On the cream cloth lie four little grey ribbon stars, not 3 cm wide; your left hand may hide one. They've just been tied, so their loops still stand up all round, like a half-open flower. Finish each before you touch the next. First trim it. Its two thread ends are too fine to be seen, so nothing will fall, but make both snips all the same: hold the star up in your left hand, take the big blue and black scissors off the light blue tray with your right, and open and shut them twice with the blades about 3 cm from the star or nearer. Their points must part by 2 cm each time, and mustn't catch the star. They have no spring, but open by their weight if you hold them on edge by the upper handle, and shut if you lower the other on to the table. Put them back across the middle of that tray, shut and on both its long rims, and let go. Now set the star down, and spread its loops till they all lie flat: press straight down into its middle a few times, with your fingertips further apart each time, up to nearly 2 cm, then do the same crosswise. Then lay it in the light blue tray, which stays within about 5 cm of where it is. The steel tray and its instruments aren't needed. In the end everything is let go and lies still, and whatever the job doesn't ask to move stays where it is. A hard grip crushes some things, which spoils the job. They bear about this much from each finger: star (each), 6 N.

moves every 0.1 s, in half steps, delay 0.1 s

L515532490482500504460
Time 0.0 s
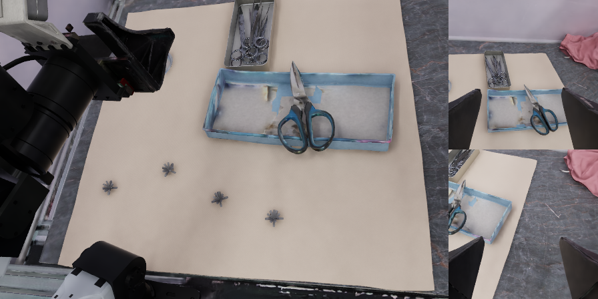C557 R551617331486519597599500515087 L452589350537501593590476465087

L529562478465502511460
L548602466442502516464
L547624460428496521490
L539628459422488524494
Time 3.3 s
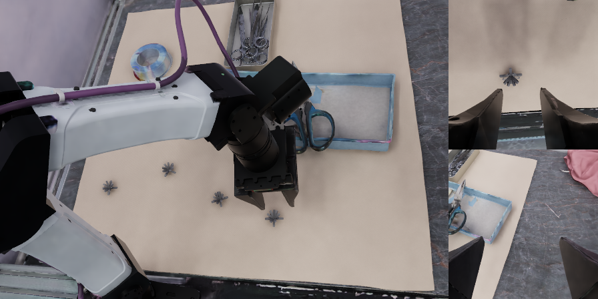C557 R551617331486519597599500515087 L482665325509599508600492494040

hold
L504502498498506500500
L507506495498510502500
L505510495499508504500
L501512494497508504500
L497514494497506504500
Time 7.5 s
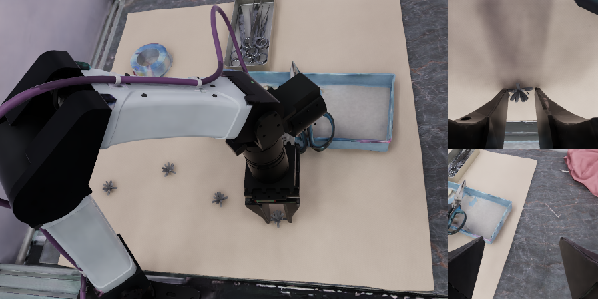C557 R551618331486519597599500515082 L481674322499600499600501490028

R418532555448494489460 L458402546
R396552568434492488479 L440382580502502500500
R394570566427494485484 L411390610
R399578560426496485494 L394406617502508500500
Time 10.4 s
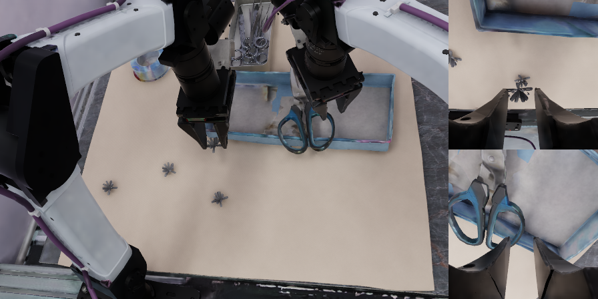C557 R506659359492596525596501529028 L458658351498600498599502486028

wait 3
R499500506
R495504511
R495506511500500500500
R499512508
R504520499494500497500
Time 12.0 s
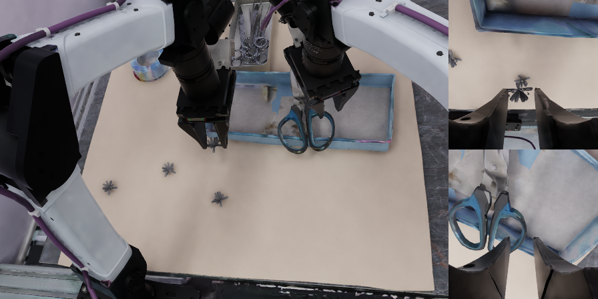C557 R505660361492597525596501529028 L459658351498600498599502486028

R509554493489500491500
R507544493491500493500
R507532495493500495500
R505520495
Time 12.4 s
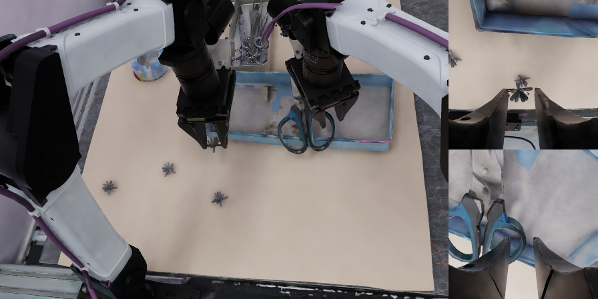C557 R505666360494598521596500529028 L459658351498600498599502486028

R506516497
R506516497
R506516497
R506516497
R506516497
R506514497
R506510497
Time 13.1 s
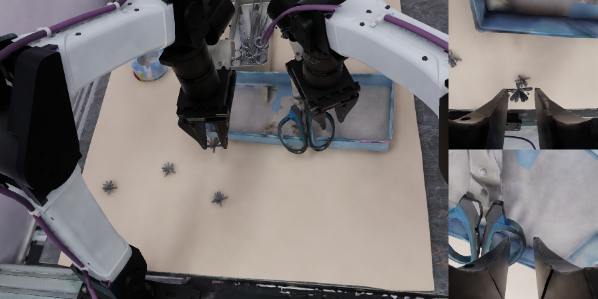C557 R506667360495598520596499529028 L459658351498600498599502486028

R504504499
hold
R504498499
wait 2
R502498500500498500472
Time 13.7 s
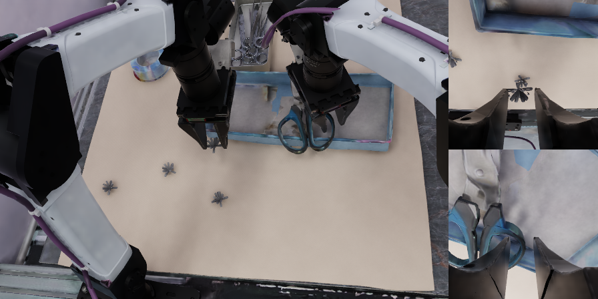C557 R506668359495598519596499529028 L459658351498600498599502486028

R502498500500498500472
R502498500500500500483
R500498500500498500494
R500498498500498500494
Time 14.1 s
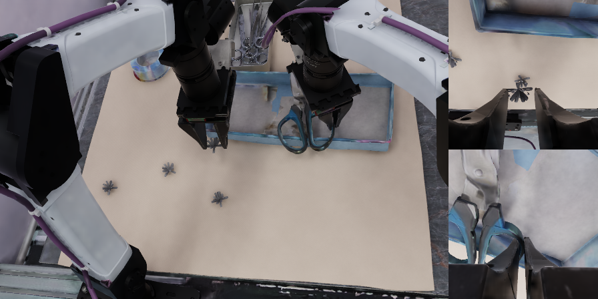C557 R506668359495598519596499529008 L459658351498600498599502486028

R500498498500498500494
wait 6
R498476502504500503494
R497454504509502505494
R497434504515502510494
R496414502520502516494
R500400498532506526493
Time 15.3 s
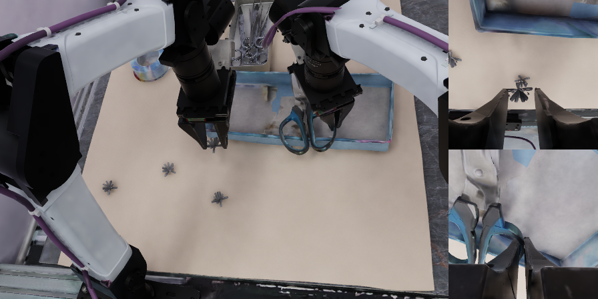C557 R507667358496598518596499530008 L459658351498600498599502486028

R494392501543508537493
R494402497553518548494
R484410504560526559493
R479424511567536566493
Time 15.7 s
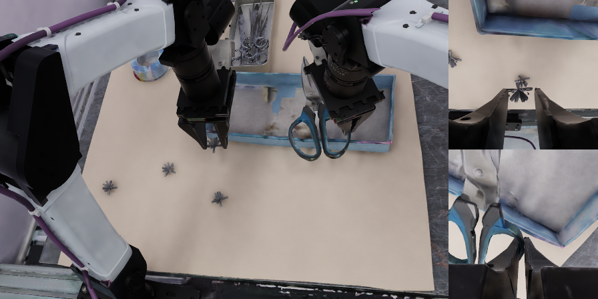C557 R511659351490596526596503529008 L459658351498600498599502486028

R476430517570542572494
R471430524573548577494
R472422530575552579493
R472414532578550573493
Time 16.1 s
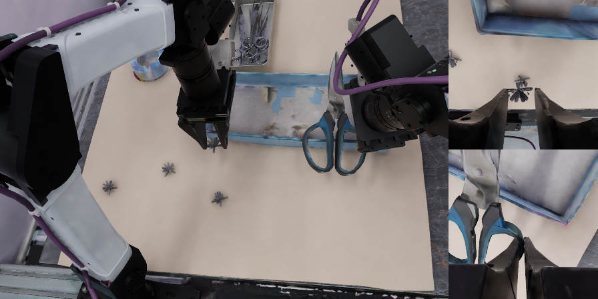C557 R516657341475582551597522512008 L459658351498600498599502486028

R472408532579546566494
R472406532580530540494
R478408531579520518493
R484412532579506484493
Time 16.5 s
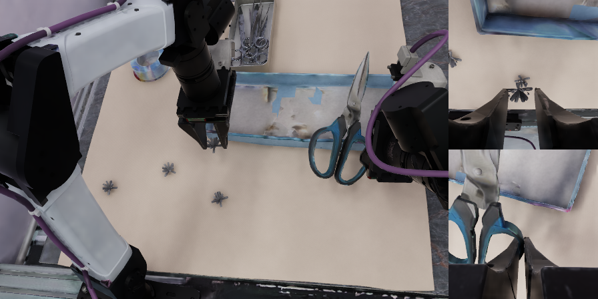C557 R516657337472561574593536505008 L459658351498600498599502486028

R491422527577496456493
R499434522574488432493
R505442520572486416493
R508456515567486407493
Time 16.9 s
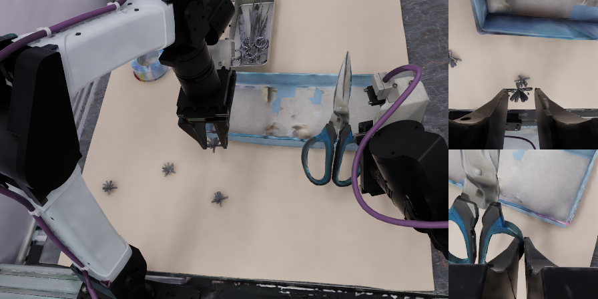C557 R515653337477543587597511520008 L459658351498600498599502486028

R510468513562486399493
R506474511555486398493
R500472514551486399493
R490470517548486401493
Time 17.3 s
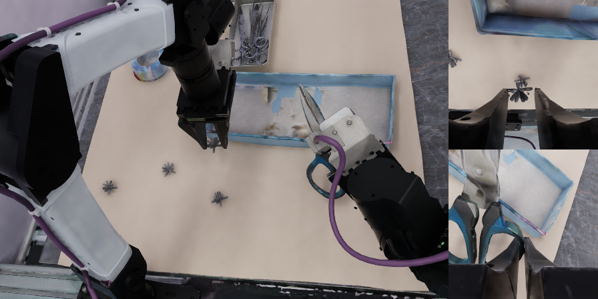C557 R515654336483533593584456531008 L459658351498600498599502486028

R484472516542486404493
R476472517540488404493
R470468520538488406493
R476482517532492407493
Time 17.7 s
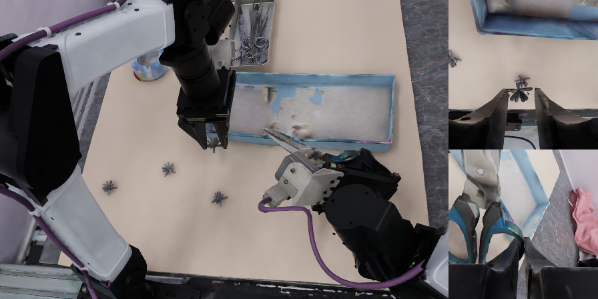C557 R513655337486525596548417529008 L459658351498600498599502486028

R483492512525494412493
R493498507519498429493
R497502504513500444493
R502506502507502463493
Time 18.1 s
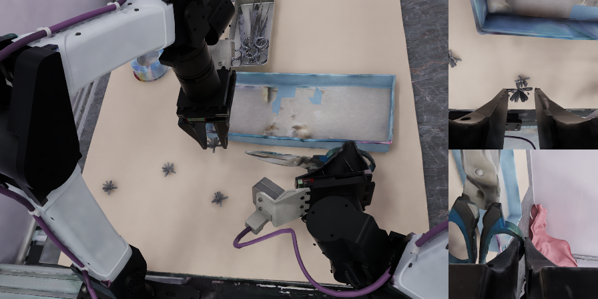C557 R509654339487519597515403521008 L459658351498600498599502486028

R502506502505504479493
R502506500503504490493
R500506500501504496493
R500506498
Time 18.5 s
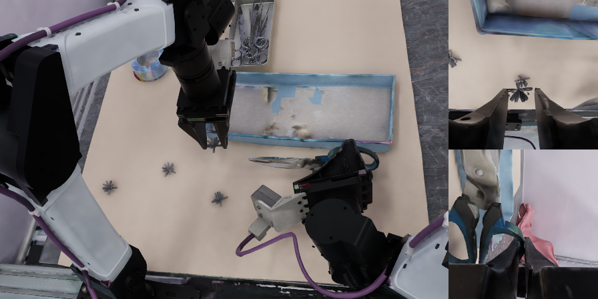C557 R510654339488518598499402518008 L459658351498600498599502486028

R500506498
R500506498
R498506500
R498506500
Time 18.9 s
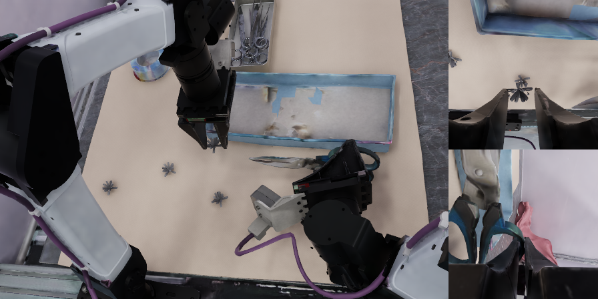C557 R510653339490517598499401517008 L459658351498600498599502486028

R498506500
R498506500
R498506500
R498506500 L522500495
R498506500 L545500492
R498506500 L573500490
